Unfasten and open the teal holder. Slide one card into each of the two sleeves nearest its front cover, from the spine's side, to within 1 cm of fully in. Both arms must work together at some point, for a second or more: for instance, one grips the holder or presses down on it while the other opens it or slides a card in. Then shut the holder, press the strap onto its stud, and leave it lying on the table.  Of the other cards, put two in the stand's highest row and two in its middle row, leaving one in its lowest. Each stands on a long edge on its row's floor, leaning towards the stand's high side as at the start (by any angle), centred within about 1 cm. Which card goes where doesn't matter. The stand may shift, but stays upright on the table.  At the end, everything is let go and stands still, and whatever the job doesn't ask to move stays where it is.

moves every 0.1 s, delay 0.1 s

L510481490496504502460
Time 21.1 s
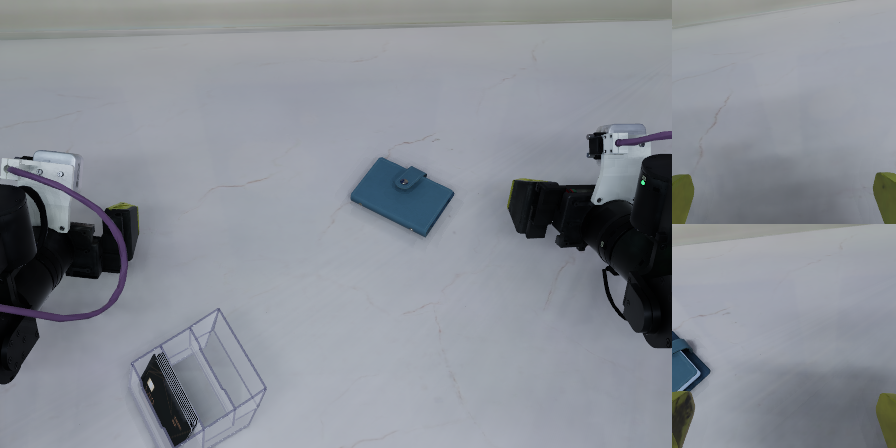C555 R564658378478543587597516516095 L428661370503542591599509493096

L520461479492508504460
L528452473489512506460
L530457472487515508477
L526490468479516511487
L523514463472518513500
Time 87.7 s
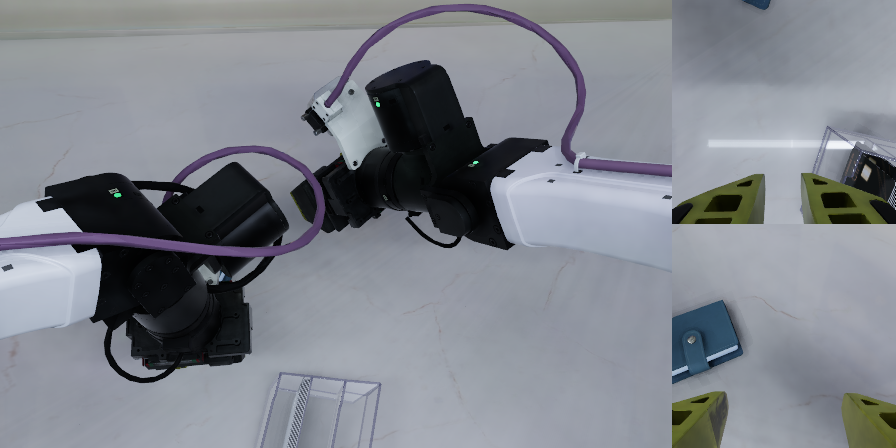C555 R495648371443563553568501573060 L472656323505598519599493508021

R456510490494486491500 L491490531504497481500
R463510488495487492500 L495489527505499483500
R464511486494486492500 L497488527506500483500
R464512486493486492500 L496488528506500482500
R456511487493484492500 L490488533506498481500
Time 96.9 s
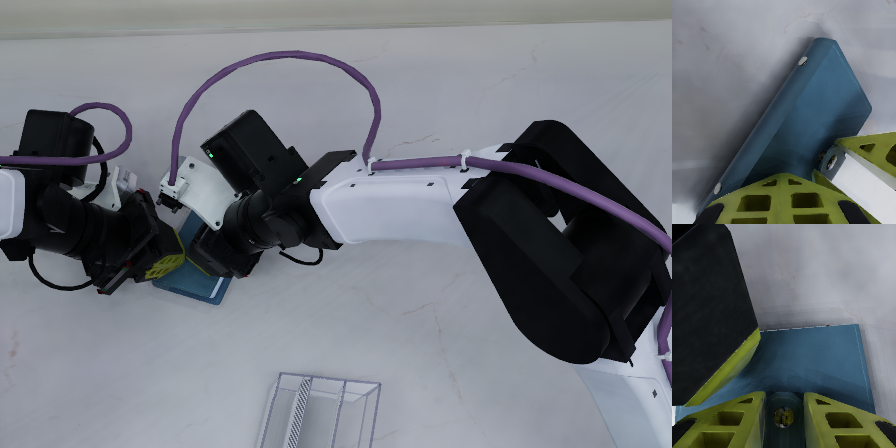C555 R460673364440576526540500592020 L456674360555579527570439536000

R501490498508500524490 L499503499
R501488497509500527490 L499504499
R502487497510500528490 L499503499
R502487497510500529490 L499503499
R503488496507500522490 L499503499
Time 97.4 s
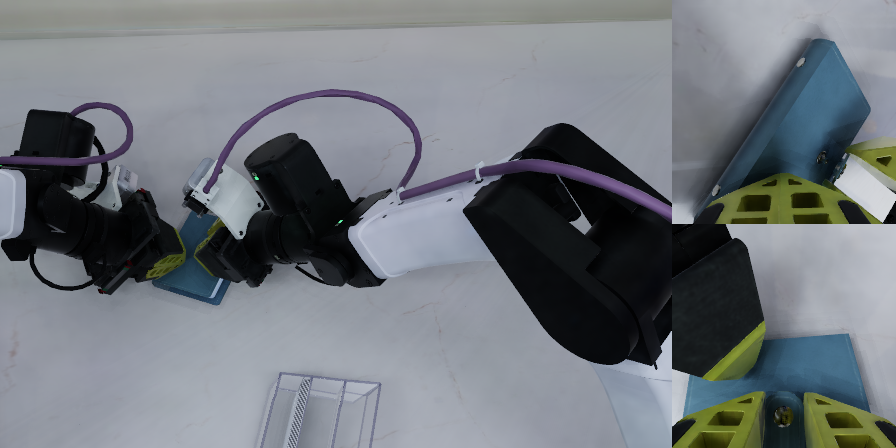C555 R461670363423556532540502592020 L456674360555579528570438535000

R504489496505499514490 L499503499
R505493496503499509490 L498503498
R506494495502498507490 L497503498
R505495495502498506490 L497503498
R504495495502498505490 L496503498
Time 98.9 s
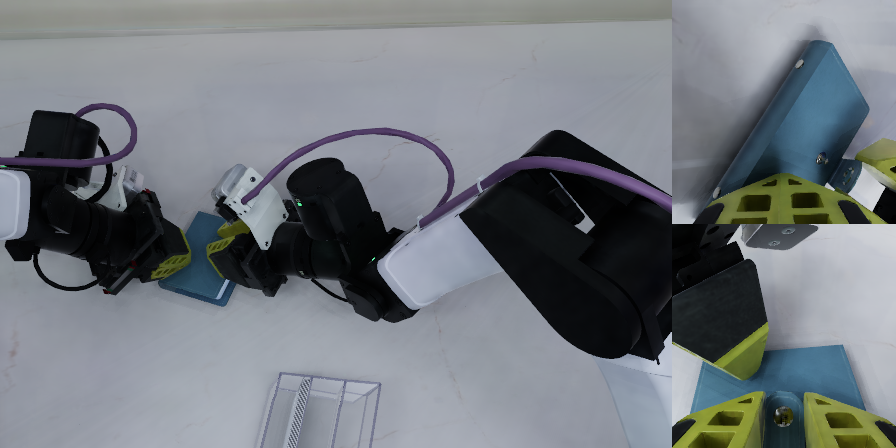C555 R464668363416541535540504592020 L458674360557578527570437534000

R499498498 L495503500499499503500
R499498498 L495503500
R499498498 L495503500499499503500
R499498498 L495503500499499503500
R499498498 L495503500499499503500
R499498499 L495502500499499503500
R499498499 L495502500499499503500
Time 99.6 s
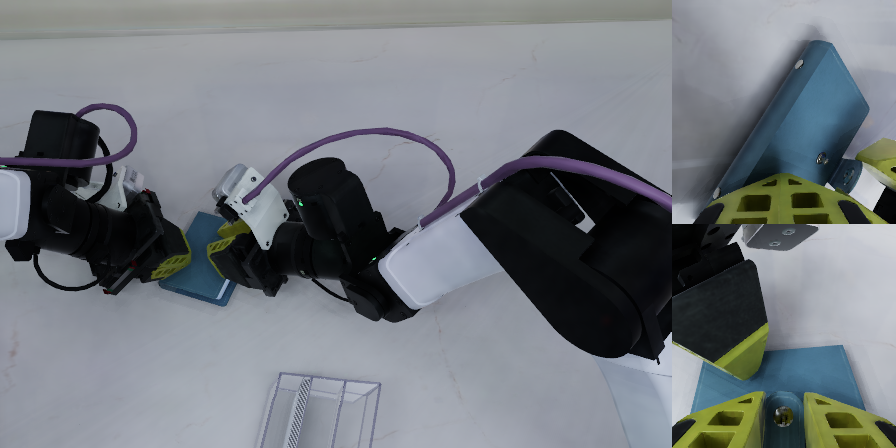C555 R464668363416541535540504592020 L458674360557577527570437534000

L495502500499499503500
L495502500499499503500
R500499500500500500530 L495490500499499503500
R500498500500500500530 L495478500499499503500
R506497499499498493525 L498474494501492502500
R513494503499497486500 L503469487503484499500
R517491503499495480500 L507470486505478496500
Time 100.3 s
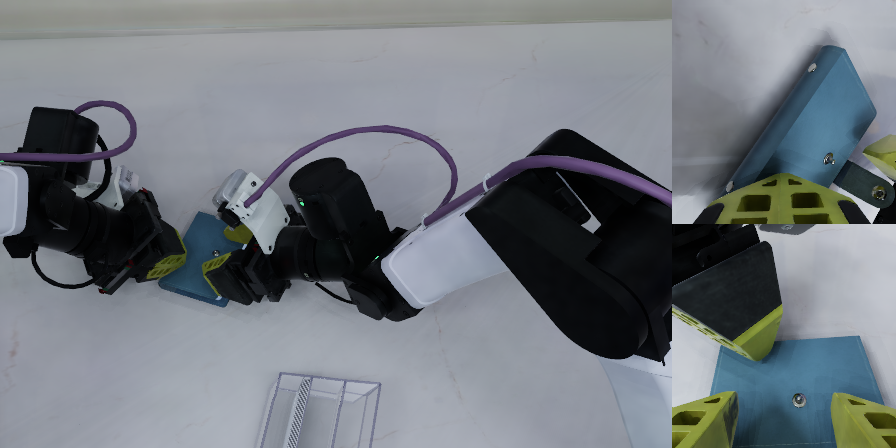C555 R465669359415545528535507593049 L456674358552581527571441540000

R518490504500493477500 L512470493508475493500
R520494506500493475500 L513470505512473492500
R524501502498492473500 L512470510514472491500
R526509499497492473500 L513468512515471490500
R527513498497493474500 L513466513516471489500
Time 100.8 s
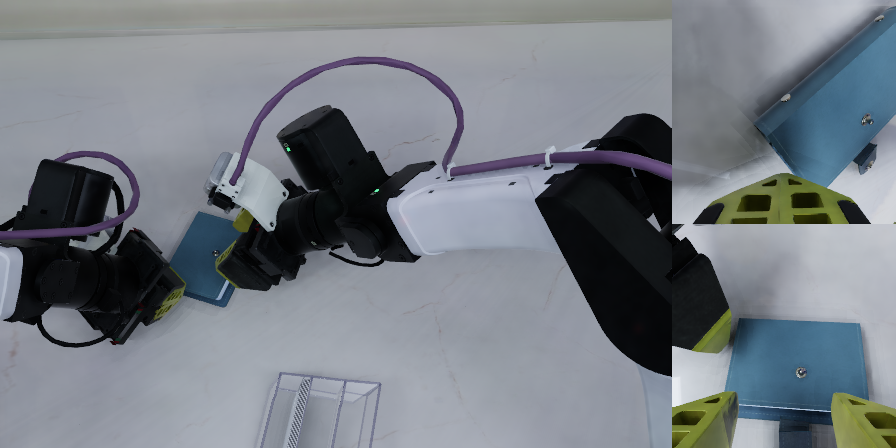C555 R469664357425564517525503597049 L457674348539583540557444560000

R524518500499495480500 L512466514516472489500
R520521503501498486500 L510467515516475489500
R517523507503501491500 L509468516515478490500
R512519510504502494500 L508469516513484490500
R510518510503502494500 L510470513512489491500
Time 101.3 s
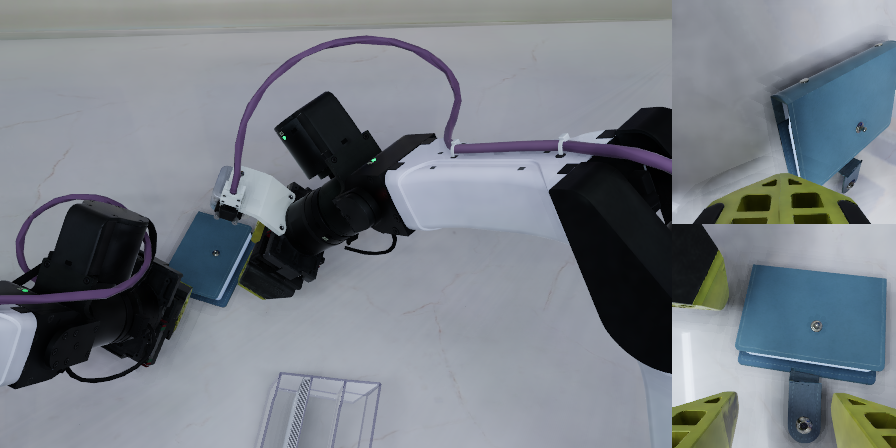C555 R475667354435576508517504598049 L458674346525579556538439569000

R506513512504503495500 L511472510512492491500
R504510513505503496500 L514475506511494491500
R504510513504503496500 L514476505511495491500
R504510513504503496500 L515475505511496491500
R504510513504503496500 L515475505511496491500
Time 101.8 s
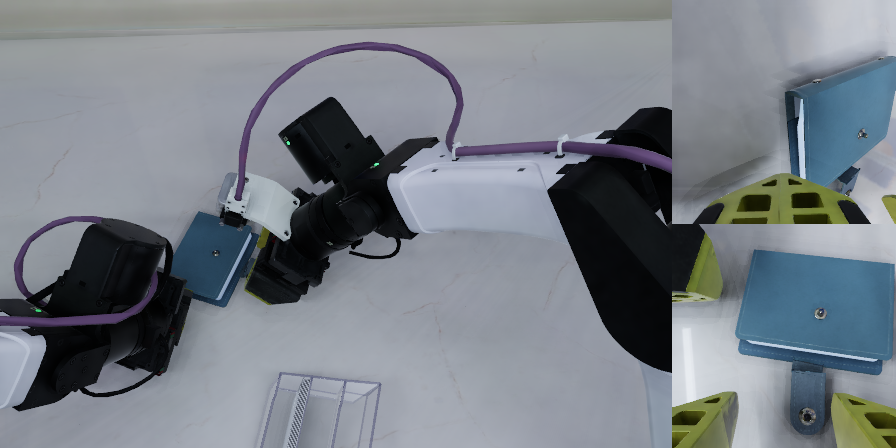C555 R476668354436576508517504598049 L458675345519577561530437571000

R503510511503503497500 L514474508510497491500
R501509509502502498500 L513473510510499491500
R499507506 L512473512509500491500
R498503504 L513473511509501492500
R497498503 L513474510509502492500
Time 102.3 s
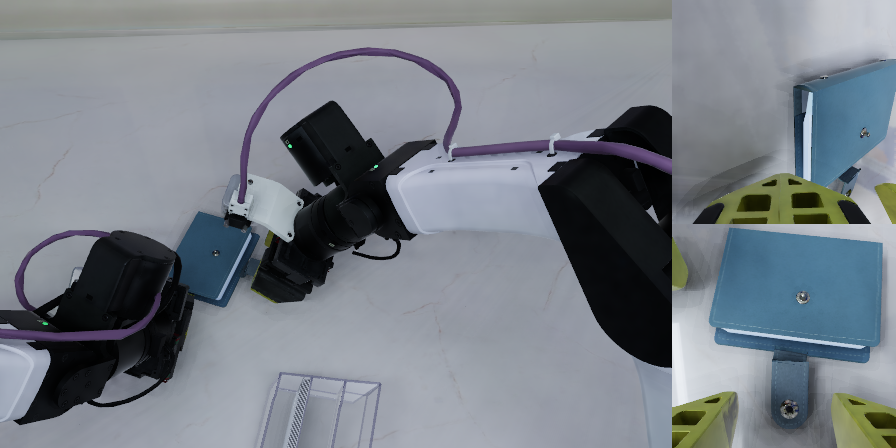C555 R478672356439579511520501598049 L459675344516576563527435571000

R497495502 L513474510508502492500
R497495502 L513477509507502493500
R498497500 L511485505505502495500
R499498500 L508492503502502497500
L506494502501502497500
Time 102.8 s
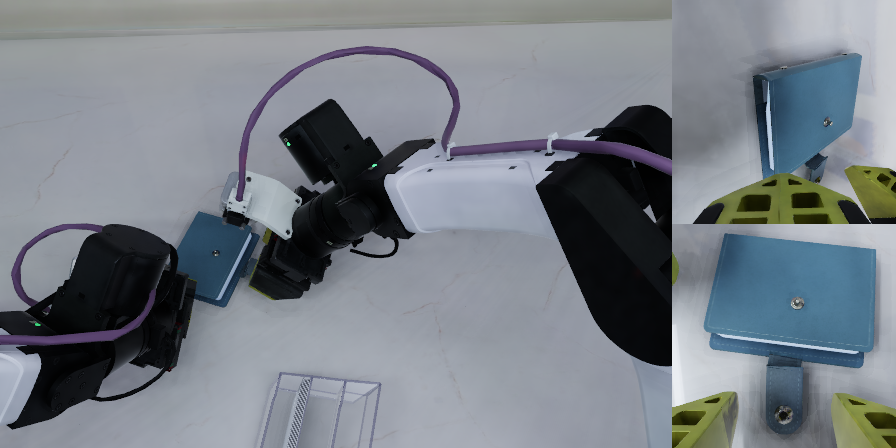C555 R477671357439578512520500598049 L461670346520570568524429566000

L504496502
L503496502
L502497502
L501498502
L501498502
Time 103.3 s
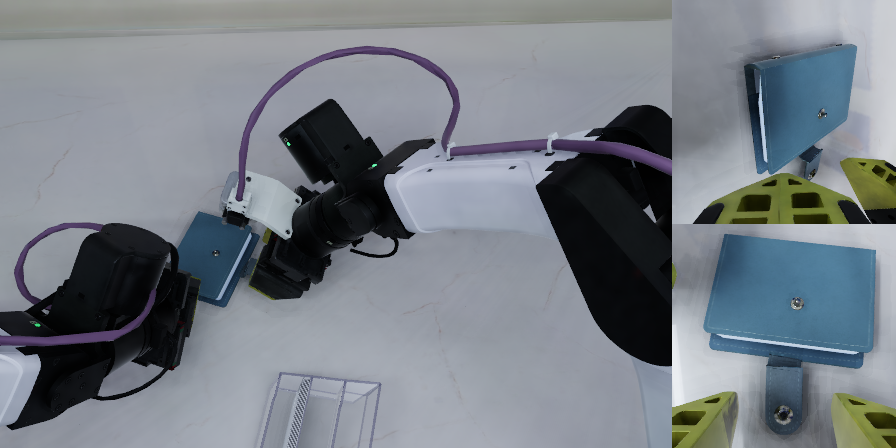C555 R477671357439578512520500598049 L462669346522570568523428566000

hold
hold
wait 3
R499503499 L500504502500499501540
R499506499 L500508503500499501540
R499506499 L500509503500499501525
